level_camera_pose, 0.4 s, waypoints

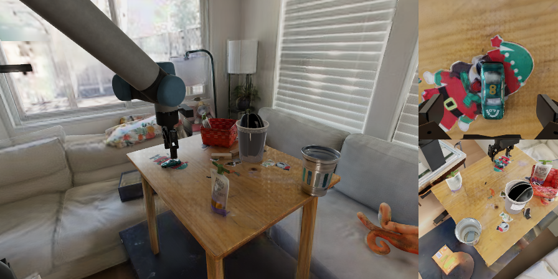R -145 347 729, 0 100 0, 39 0 -92, 85. Camera 398, -1 38 92, 100 2 0
R464587432500600500539500408085

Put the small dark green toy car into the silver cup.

R464593431500600500540500408085
